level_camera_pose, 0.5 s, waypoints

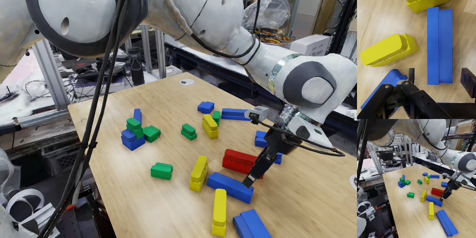R 170 457 380, -50 86 -14, 48 40 78, 64. Camera 524, -3 56 83, 100 5 0
R543614345450586486548540578064

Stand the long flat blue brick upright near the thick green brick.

R542620343451586487548539578065
